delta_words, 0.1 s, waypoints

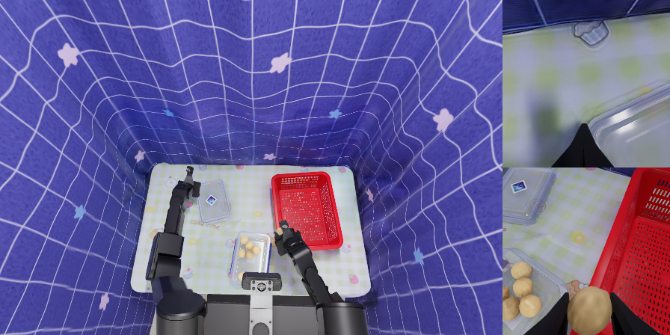R 91 1147 303, -34 66 67, 90 1 44, 35. L -300 1270 566, 10 81 58, 99 0 -17, 0. Camera 1299, -2 89 46, 100 2 0

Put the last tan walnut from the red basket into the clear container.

R left 80 up 8 near 45 tipaway 2 ccw 13 tipleft 1 close 12 L down 2 near 2 tipnear 1
